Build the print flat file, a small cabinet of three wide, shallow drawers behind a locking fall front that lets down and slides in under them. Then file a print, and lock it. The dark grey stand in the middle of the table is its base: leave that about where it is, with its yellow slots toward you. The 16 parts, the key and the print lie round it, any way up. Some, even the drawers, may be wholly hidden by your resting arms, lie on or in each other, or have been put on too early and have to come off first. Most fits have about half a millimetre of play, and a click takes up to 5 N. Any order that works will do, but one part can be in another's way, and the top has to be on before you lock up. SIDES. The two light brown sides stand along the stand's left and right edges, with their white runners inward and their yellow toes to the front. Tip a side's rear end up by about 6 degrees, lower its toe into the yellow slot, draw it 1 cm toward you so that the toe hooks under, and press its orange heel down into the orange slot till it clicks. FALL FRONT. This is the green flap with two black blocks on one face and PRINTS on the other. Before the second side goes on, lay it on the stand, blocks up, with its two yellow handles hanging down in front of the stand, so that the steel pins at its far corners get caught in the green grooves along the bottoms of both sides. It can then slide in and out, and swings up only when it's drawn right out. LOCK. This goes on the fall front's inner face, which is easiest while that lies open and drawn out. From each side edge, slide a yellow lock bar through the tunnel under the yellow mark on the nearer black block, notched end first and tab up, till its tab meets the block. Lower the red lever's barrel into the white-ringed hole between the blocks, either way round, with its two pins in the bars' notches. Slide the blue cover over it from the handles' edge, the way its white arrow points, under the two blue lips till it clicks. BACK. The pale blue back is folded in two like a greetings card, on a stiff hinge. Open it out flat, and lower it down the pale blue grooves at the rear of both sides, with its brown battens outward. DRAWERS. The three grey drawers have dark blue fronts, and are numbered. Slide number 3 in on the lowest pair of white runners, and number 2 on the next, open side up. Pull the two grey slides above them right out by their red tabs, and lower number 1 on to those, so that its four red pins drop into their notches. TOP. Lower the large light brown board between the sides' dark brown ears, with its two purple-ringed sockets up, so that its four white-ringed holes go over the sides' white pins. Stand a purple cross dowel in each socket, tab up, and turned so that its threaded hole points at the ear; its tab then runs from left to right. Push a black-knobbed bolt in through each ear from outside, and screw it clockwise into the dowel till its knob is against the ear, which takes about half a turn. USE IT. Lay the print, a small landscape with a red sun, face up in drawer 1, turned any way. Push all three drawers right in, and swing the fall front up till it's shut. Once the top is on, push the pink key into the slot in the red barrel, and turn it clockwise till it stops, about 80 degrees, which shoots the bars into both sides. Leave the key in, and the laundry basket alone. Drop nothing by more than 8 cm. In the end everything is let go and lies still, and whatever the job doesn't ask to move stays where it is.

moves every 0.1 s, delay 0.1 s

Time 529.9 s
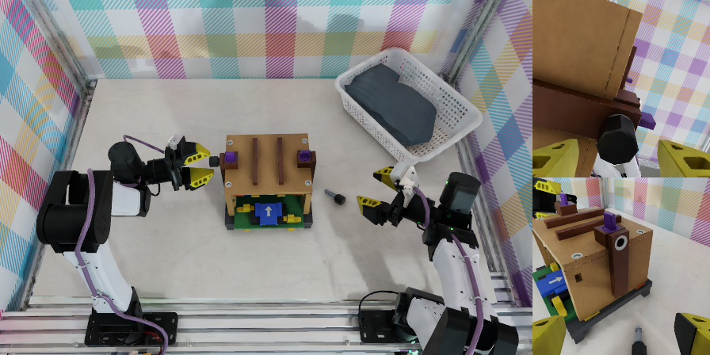C560 R552695358422521559560499580068 L465699376598500519494405531050

hold
hold
hold
hold
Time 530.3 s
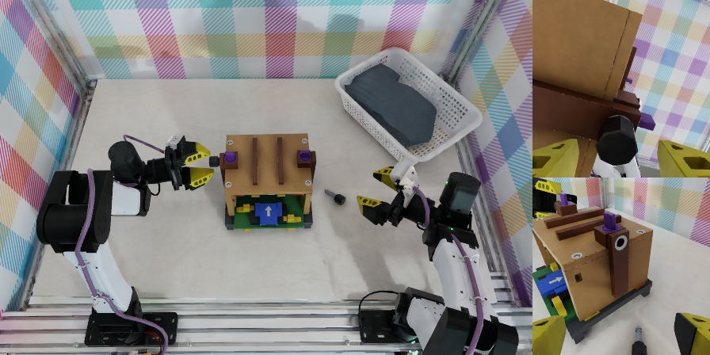C560 R552695358422521559560499580068 L465699376598500519494405531050

hold
hold
L500499500501500500495
L500499500501500500495
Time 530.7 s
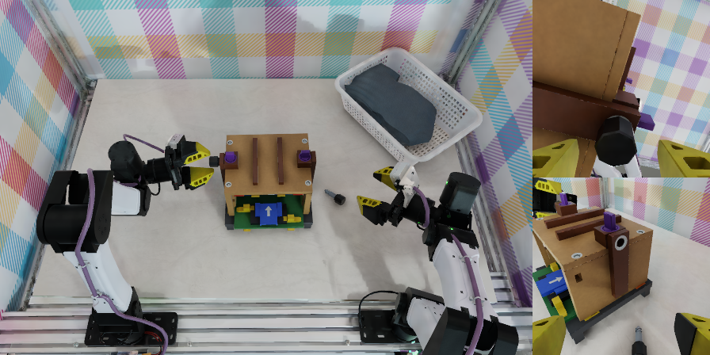C560 R552695358422521559560499580068 L465699376598500519494405530048

L500499500500500500491
L500499500500500500491
L500499500500500500491
L500500500500500500491
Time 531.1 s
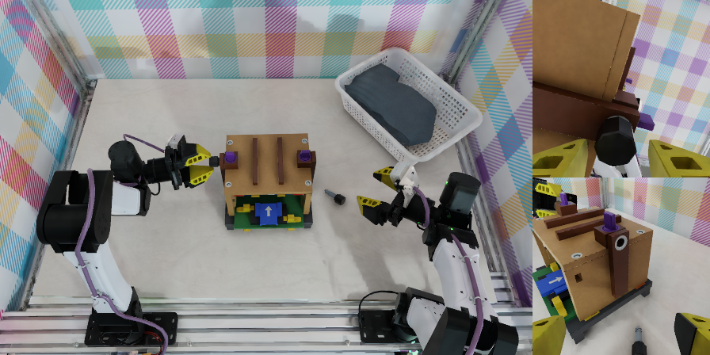C560 R552695358422521559560499580068 L465699376598500519494405530035

L500500500500500500491
L500499500500500500491
L500499500500500500491
L500500500501500500491
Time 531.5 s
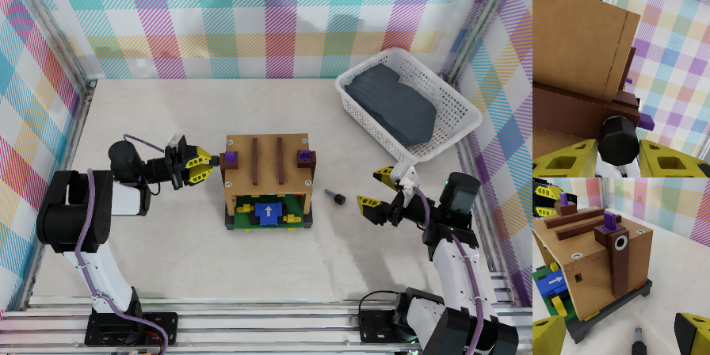C560 R552695358422521559560499580068 L465699376598500519494405530025

L500500500500500500491
L500500500500500500495
L500499500500500500495
L500499500522500504495
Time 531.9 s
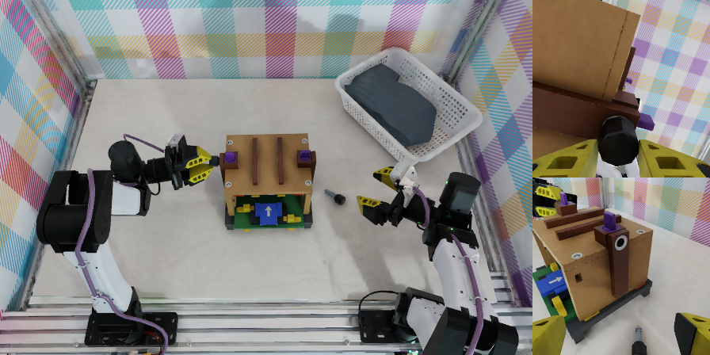C560 R552695358422521559560499580068 L465699376598500519494405530025

L500499500543499508506
L501500500560499511500
L501499500570499513500
L501499500577499514500
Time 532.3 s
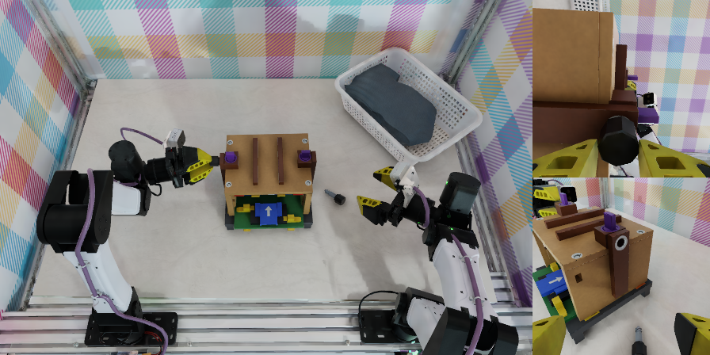C560 R552695358422521559560499580068 L466699376598500518502400492025

L501498500582499515500
L502497500586499516500
L502497500587499516500
L503496501587499516500
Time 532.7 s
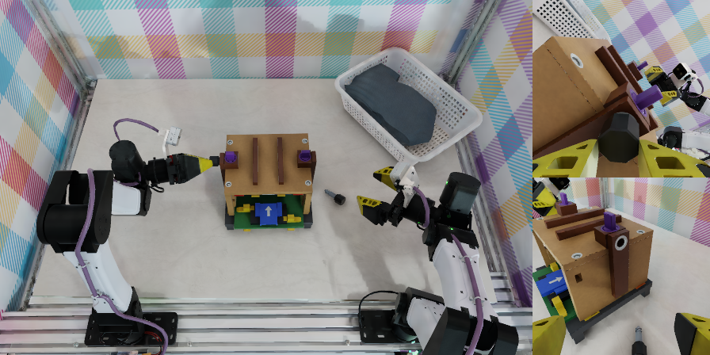C560 R552695358422521559560499580068 L466699376598501518513428432025

L503495501589499516500
L503494501591499516500
L504493501592499516500
L504493500591499516500
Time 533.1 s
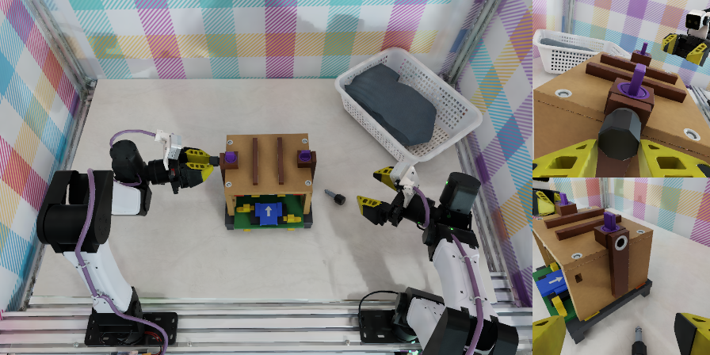C560 R552695358422521559560499580068 L466699376598502520520493402025

L505492500590500516500
L505492499592500517500
L506492499593500517500
L507491497590502517500
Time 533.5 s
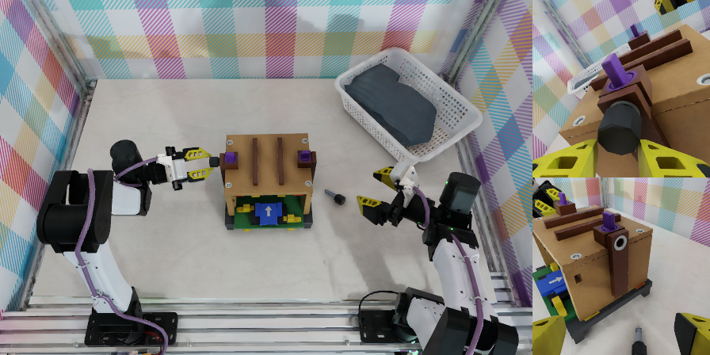C560 R552695358422521559560499580068 L465699377597502523516564425025

L507491495588503517500
L508492493587504517500
L509493490584505517506
L510495487561507512500
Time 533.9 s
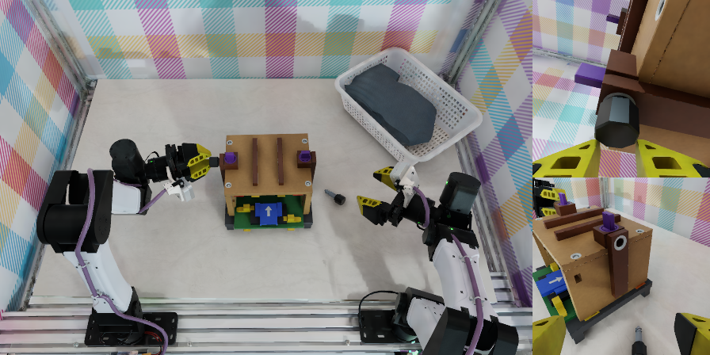C560 R552695358422521559560499580068 L465698379596500528501600495020

L510497485538508508506
L510500483519509504506
L510502483509509502500
L510503483504509501506
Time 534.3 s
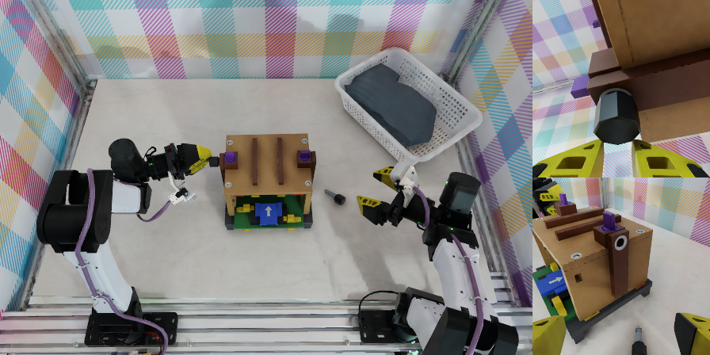C560 R552695358422521559560499580068 L465697380596499528493596527016

L510504483501509501506
L510504483499509500500
L510505483497508500506
L510505483497508500500
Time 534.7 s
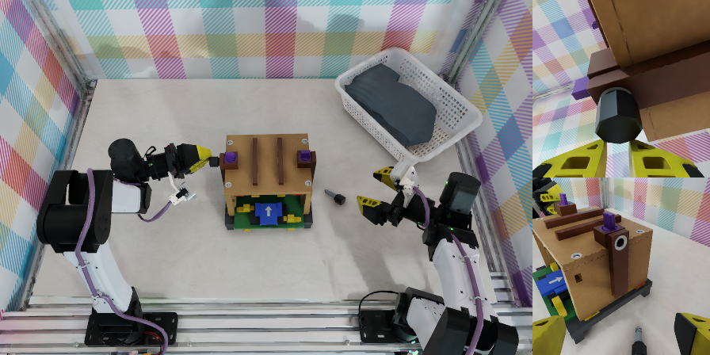C560 R552695358422521559560499580068 L465697380596499528492595531012

L510505483497508500506
L510505483496509500500
L510505483496509500506
L510505482496509500500
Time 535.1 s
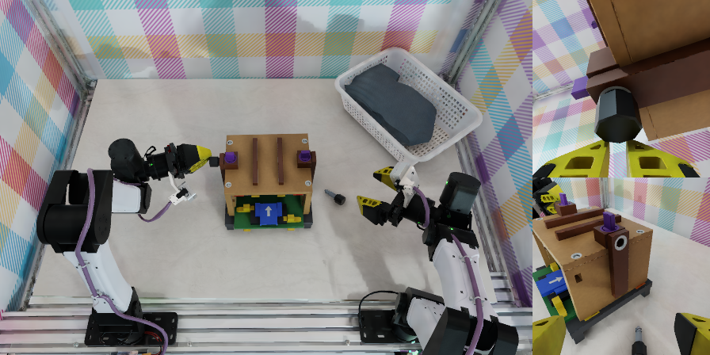C560 R552695358422521559560499580068 L465697380596499528492595531009

L510505482496509500506
L500500500500500500500
L500500500500500500506
hold
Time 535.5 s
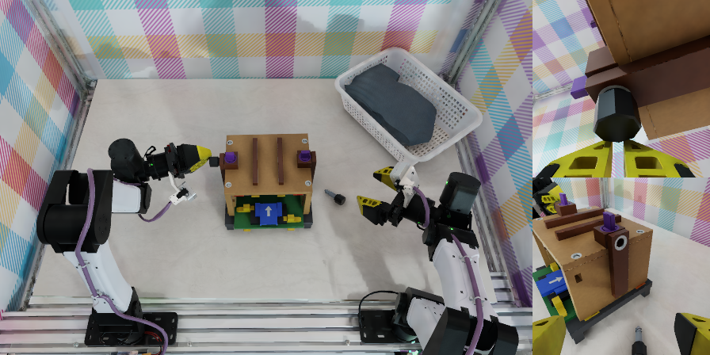C560 R552695358422521559560499580068 L465697380596499529491594533005

L501500499499501500506
hold
L501500498498501499506
L501500498498501499506
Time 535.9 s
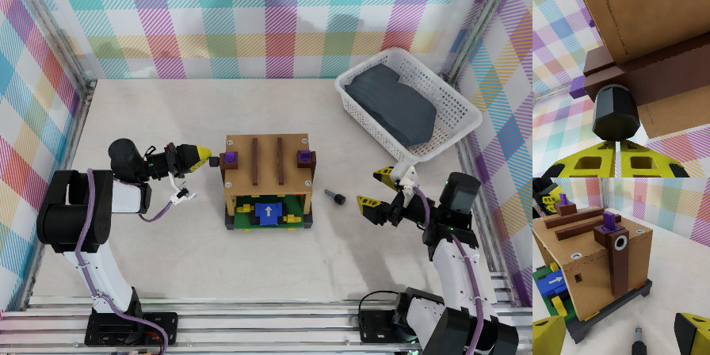C560 R552695358422521559560499580068 L465697380596499529491594534001

L501500498
L501500498498501500506
L501500498
L501500498499502500540
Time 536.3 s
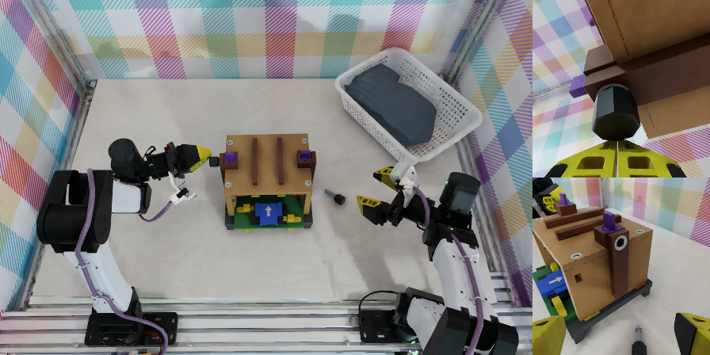C560 R552695358422521559560499580068 L465697380596499529491594532000

L502501497499502500540
L501503497488501497540
L494503503478497495532
L489503506462495492523
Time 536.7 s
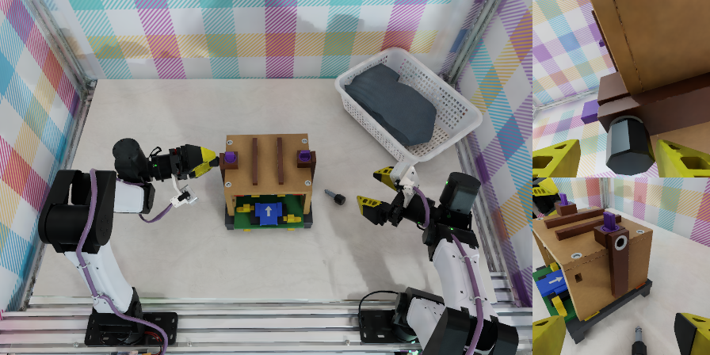C560 R552695358422521559560499580068 L468696376598499520496596526063

L488504505450496490508
L487505503436496488500
L487505502428496487500
L488505502422496487495
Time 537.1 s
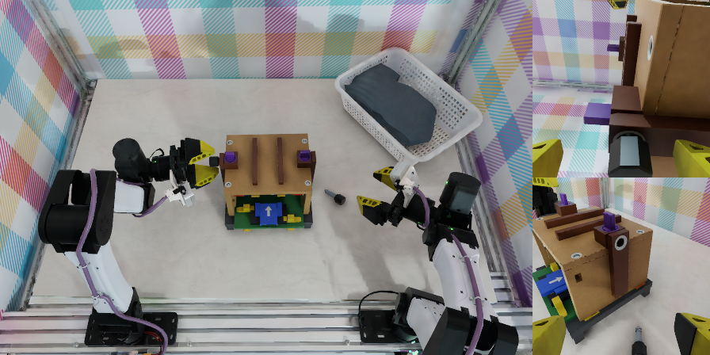C560 R552695358422521559560499580068 L469697374599500515504597475070

L489504504419495487495
L489503507418494487491
L490503508417493487491
L491502510422492488491
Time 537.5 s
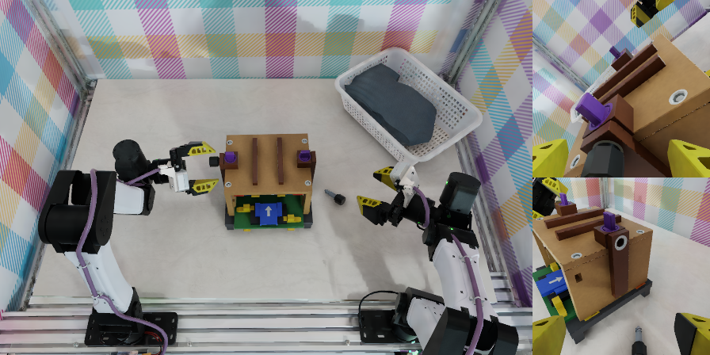C560 R552695358422521559560499580068 L469697372599500511509551415059

L491502511427492489491
L491502513436491491493
L491506512440492492500
L492508509450494493500
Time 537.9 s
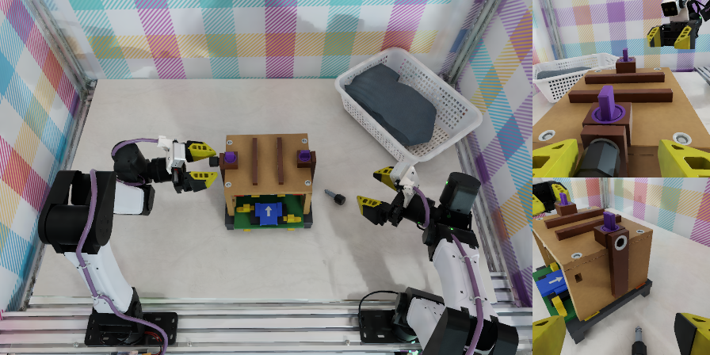C560 R552695358422521559560499580068 L469695374599499514513495401050

L492510508457494494500
L492510507469495496500
L492511506479496498500
L492511505486496499500
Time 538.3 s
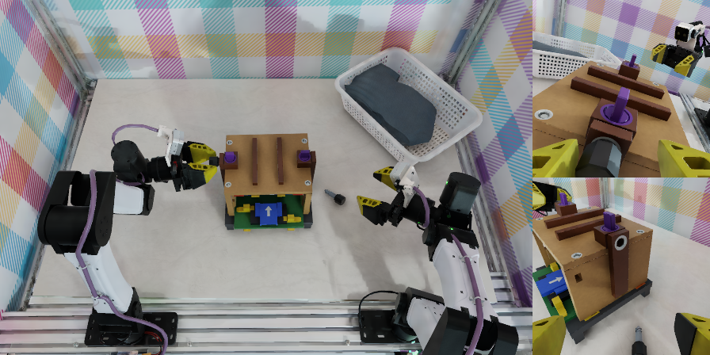C560 R552695358422521559560499580068 L468695375599499516514467407050

L493511504489497500500
L493511504491497500500
L493511504491497500500
L493509504493496500500
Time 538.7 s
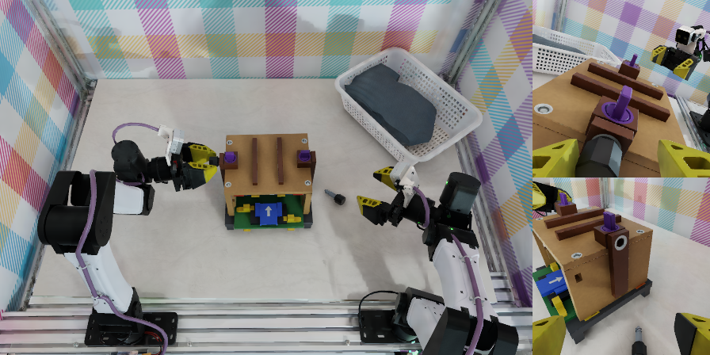C560 R552695358422521559560499580068 L468696375599500515514462409050

L494508504495497500500
L495506504498497500500
L497503505500497500500
L497501505501497500500
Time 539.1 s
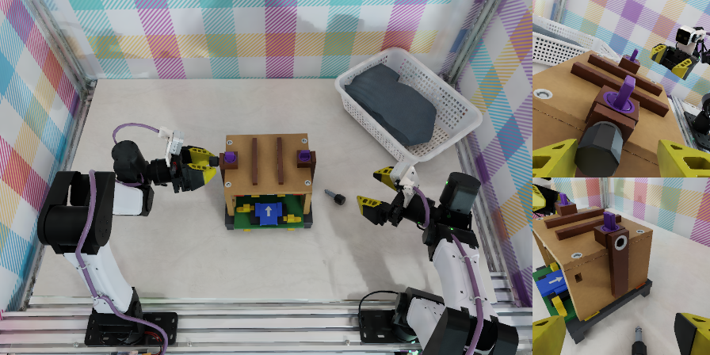C560 R552695358422521559560499580068 L468697374599500515514457411050

L498501505502497500500
L498501505502497500500
L499500505502497500500
L499498504502498500500
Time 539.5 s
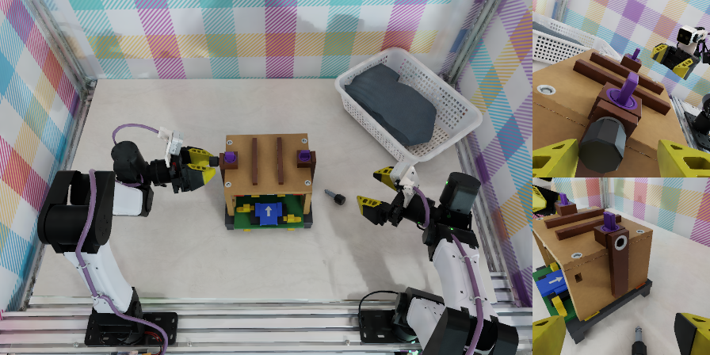C560 R552695358422521559560499580068 L467698374599501515514456411050

L500497503503498500500
L500497503503498500500
L500498503503498500500
L500498502
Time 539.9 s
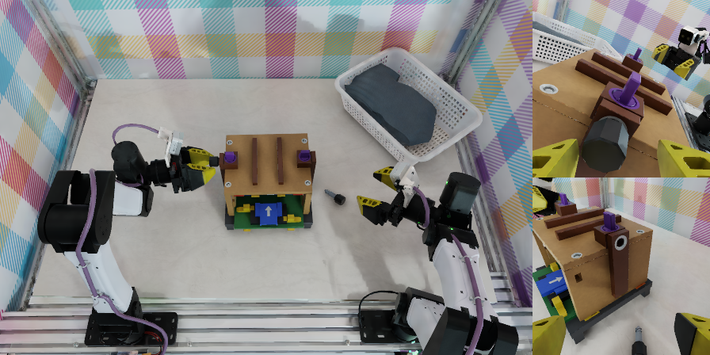C560 R552695358422521559560499580068 L467698375599501516515456411050

L500498501
hold
hold
hold
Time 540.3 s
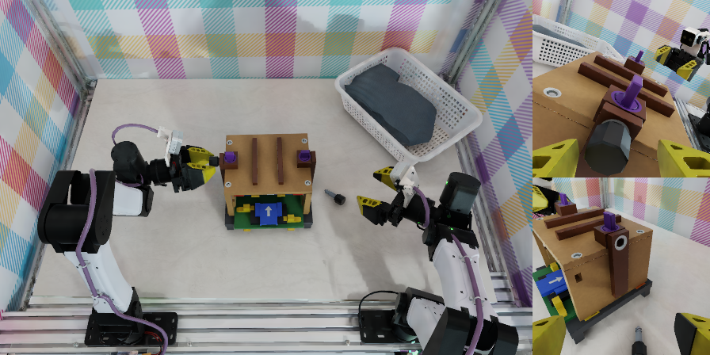C560 R552695358422521559560499580068 L467698375598500517516458411050

hold
L500500500500500500495
L500500500499500500495
L500500500499500500491
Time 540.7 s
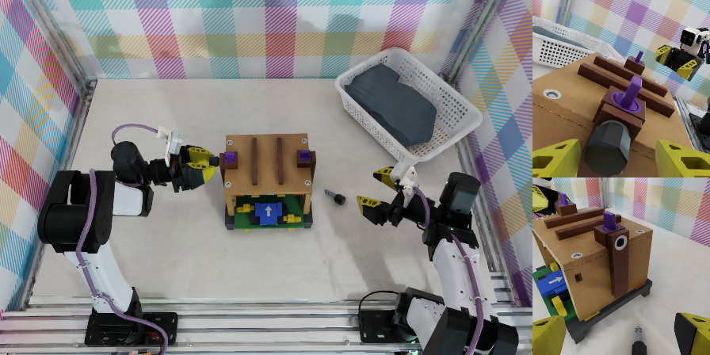C560 R552695358422521559560499580068 L467698375598500517516458410045

L500500500499500500491
L500500500499500500491
L500500499500501500491
L501500498500502500491
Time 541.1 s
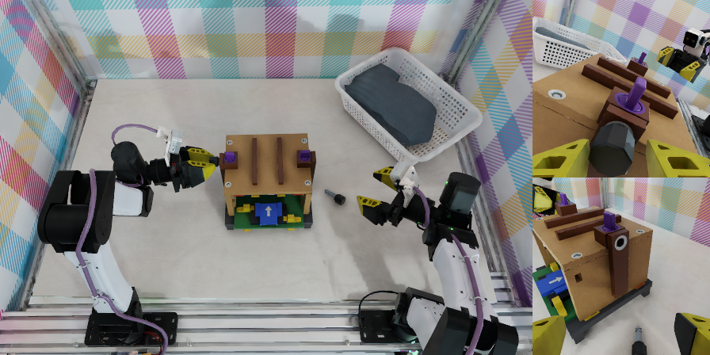C560 R552695358422521559560499580068 L467698376598500520518458411032

L501499496500503500491
L501498495500503500491
L501498495500504500491
L501499495500504500495
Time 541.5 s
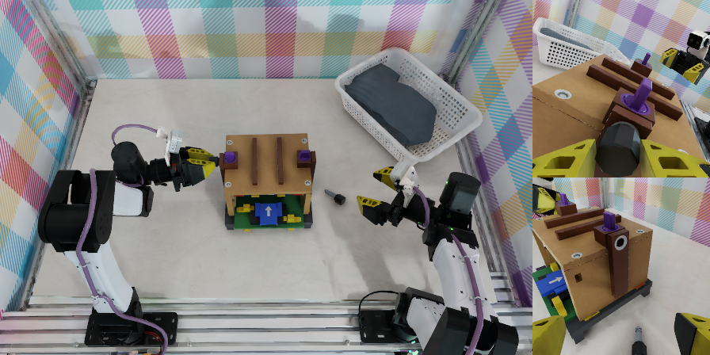C560 R552695358422521559560499580068 L467698377598500521519458411027

L501499495500504500495
L501498496523503505495
L501498497546502509506
L502498497565502513500
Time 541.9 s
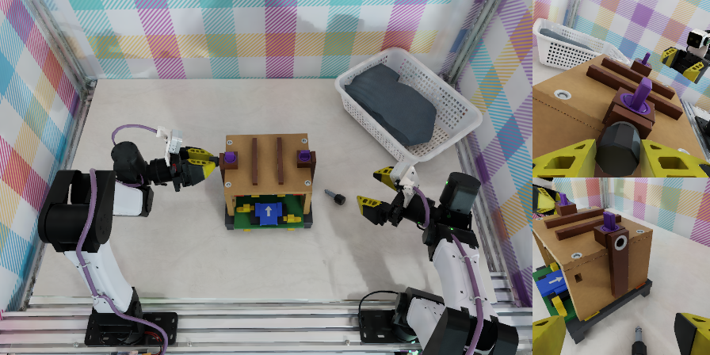C560 R552695358422521559560499580068 L467698377598500520519467407027

L502497498576501515500
L503497499581500515500
L503496500584500516500
L502496501587499516500
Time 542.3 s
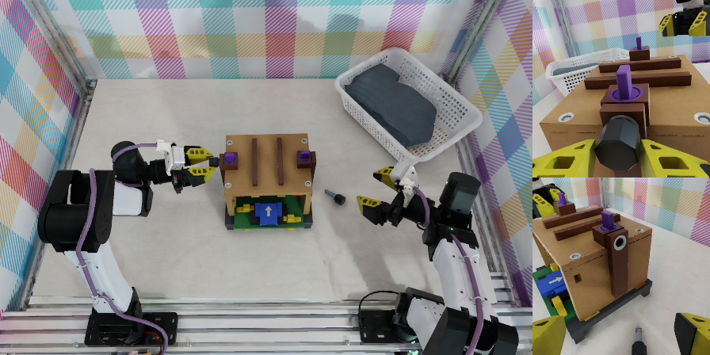C560 R552695358422521559560499580068 L467698376598501519518531407027

L503496502589498516500
L503496501588499516500
L504496501585499516506
L505496500587499516500
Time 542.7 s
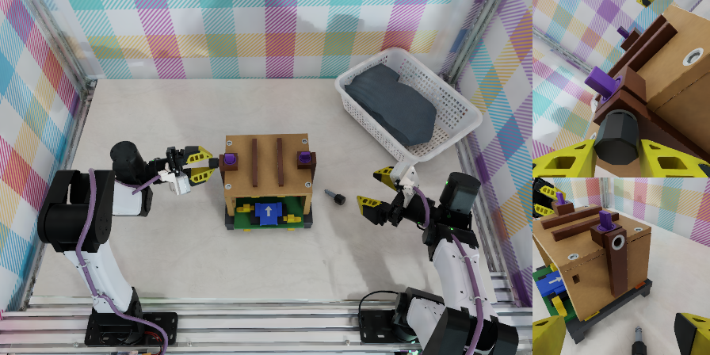C560 R552695358422521559560499580068 L466698376598500520509589455026

L505497499586500516500
L506498498563500512500
L506500498539500507506
L506501497523500504500
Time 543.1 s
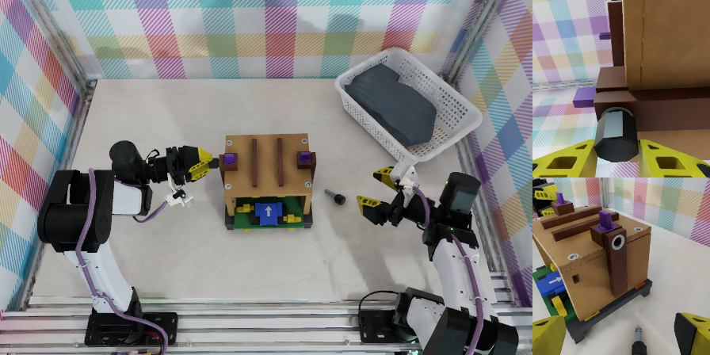C560 R552695358422521559560499580068 L466697376598499521498599515025

L506501497516501503500
L506501497512501502500
L506501497510501502500
L506502498507501502500
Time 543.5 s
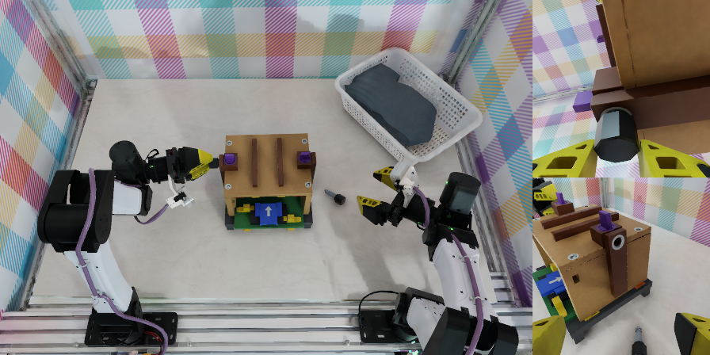C560 R552695358422521559560499580068 L466697376598499521496597524025

L505502498506501501500
L505502498503501501500
L505502497
L505502498
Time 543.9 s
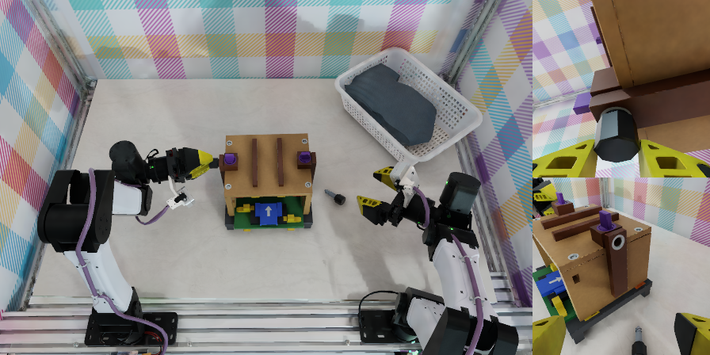C560 R552695358422521559560499580068 L466697376598499521495596529025

L505502497
L505502497
L505502497
L505502497498501500524
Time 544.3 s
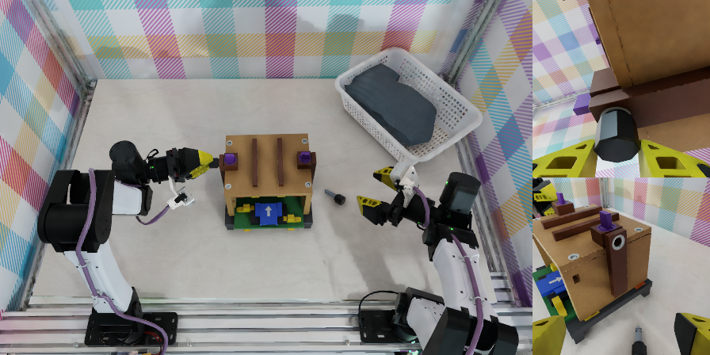C560 R552695358422521559560499580068 L466697376598499521495595530025

L505502497497501500524
L502502499495500499515
L492500508494495499500
L491500509494495499500
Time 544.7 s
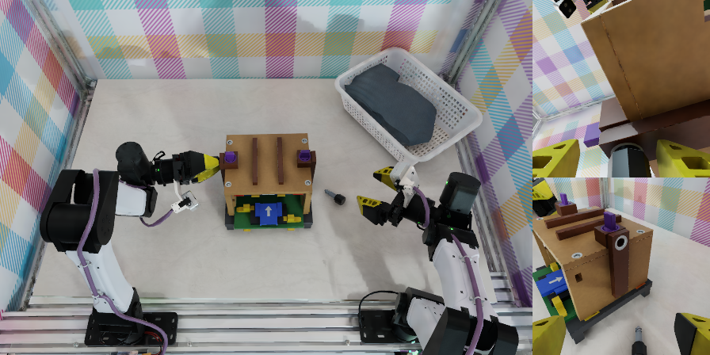C560 R552695358422521559560499580068 L470698373599499515496594534049

L493500508494495499500
L487499506496495499500
L483499504498496500500
L483498502
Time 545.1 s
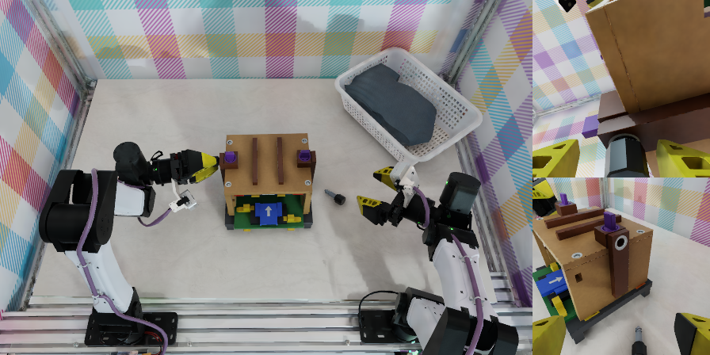C560 R552695358422521559560499580068 L467698374598499519495595529049

L486496499502499500500
L490496497
L491496496
L491495497503501500500
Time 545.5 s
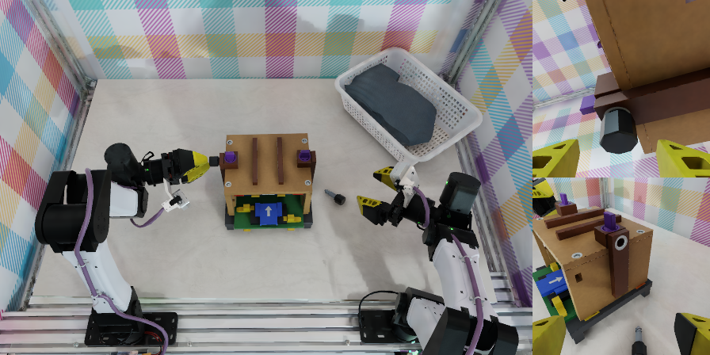C560 R552695358422521559560499580068 L463698374598499521495596528049

L491495498503501500500
L491496498503501500500
L494497498503501500500
L497498498
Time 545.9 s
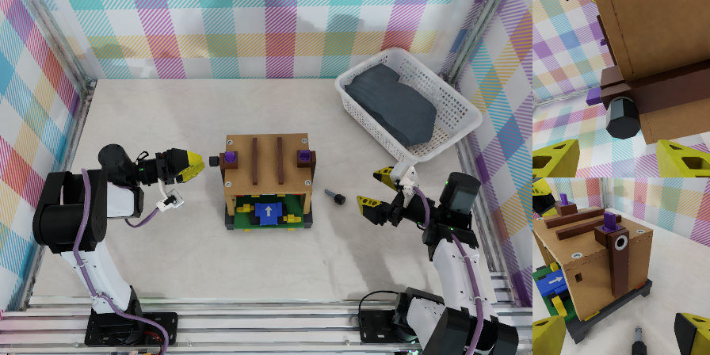C560 R552695358422521559560499580068 L460697374598499521495596529049

hold
hold
hold
hold
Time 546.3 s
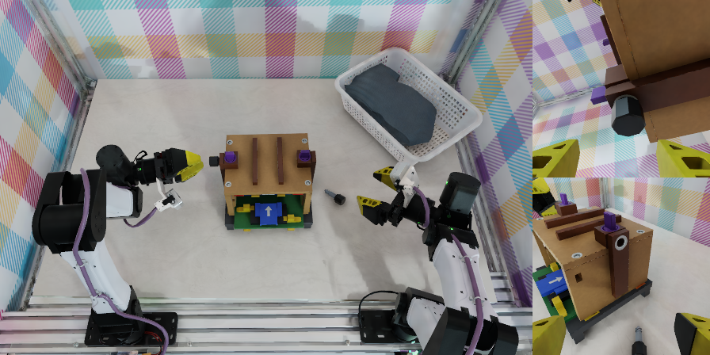C560 R552695358422521559560499580068 L460697374598498520495595530049

L500502500
L500502500
L499502500
hold
